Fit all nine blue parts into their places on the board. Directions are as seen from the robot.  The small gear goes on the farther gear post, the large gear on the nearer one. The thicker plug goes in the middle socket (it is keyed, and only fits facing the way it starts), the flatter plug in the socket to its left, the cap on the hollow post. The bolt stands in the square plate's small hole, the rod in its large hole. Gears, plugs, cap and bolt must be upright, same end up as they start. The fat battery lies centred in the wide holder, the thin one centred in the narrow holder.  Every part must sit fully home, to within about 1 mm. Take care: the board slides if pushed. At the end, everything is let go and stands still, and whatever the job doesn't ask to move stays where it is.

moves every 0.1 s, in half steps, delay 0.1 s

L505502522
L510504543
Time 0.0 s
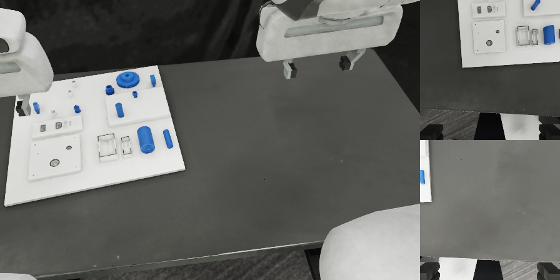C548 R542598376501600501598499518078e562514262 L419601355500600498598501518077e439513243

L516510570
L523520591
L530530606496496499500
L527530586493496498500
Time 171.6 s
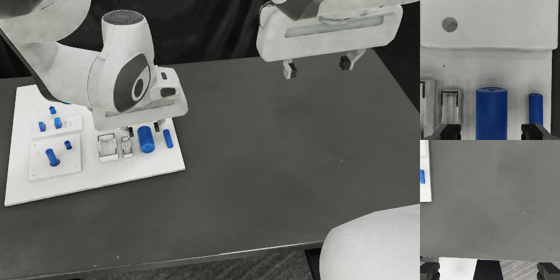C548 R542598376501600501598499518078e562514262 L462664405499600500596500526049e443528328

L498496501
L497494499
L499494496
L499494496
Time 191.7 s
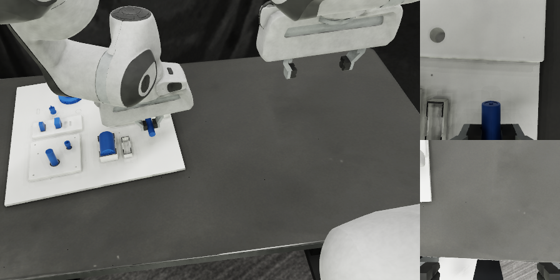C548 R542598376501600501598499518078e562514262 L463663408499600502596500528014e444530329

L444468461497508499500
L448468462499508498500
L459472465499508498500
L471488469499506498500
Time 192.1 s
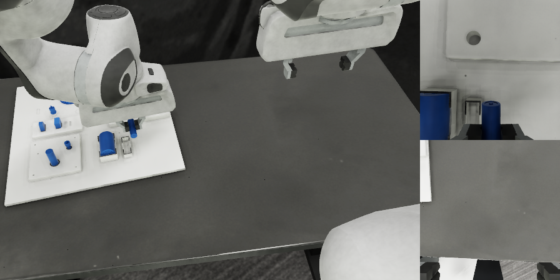C548 R542598376501600501598499518078e562514262 L453661405499600501596501527014e440527327

L485502473499506498500
L493512477499506498500
L496516480499506498500
L495514485
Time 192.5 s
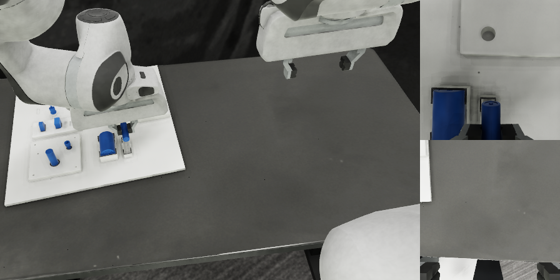C548 R542598376501600501598499518078e562514262 L451663403499600500597501526014e439527327

L496514489
L497516490
L498516492
L498518492
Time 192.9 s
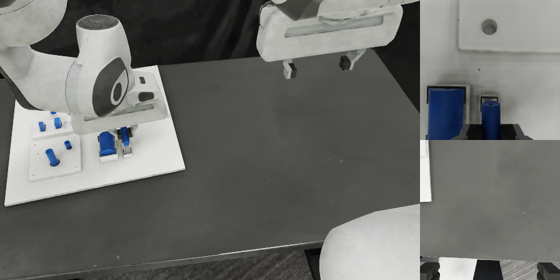C548 R542598376501600501598499518078e562514262 L451665403499600500597501526014e439528328

L496514495
L496508495
L497504497
hold
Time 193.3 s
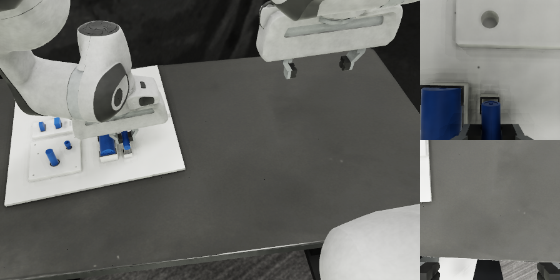C548 R542598376501600501598499518078e562514262 L451667402500600500597500526014e439529329

L497498499
L497496499
L497496499
L497498499
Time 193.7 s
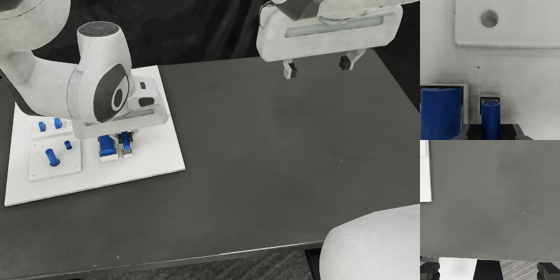C548 R542598376501600501598499518078e562514262 L451668402499600500597500525014e439529329

hold
hold
hold
L501498497
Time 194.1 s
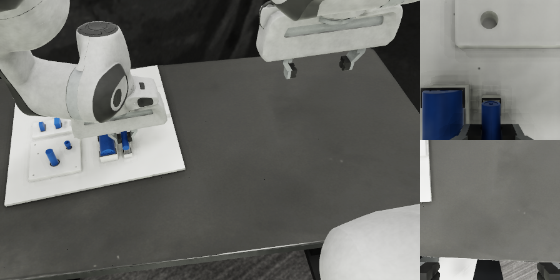C548 R542598376501600501598499518078e562514262 L450668402499600500597501523014e439529329

L501498497
L501498497
hold
L501502496
L501502496
L501502496
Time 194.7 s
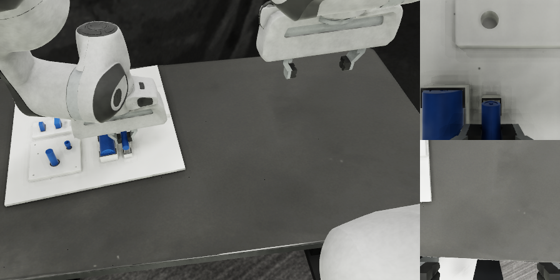C548 R542598376501600501598499518078e562514262 L450668402500600500597500524014e439529329

L501506496
L501508496
L501508497
L501506497
L502506499
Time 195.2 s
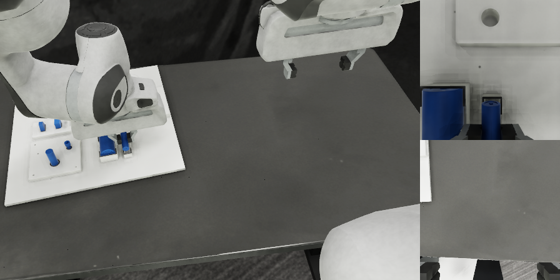C548 R542598376501600501598499518078e562514262 L450668402500600500597500524014e439529329

L502506499
L502506499
L502506499
L502506499
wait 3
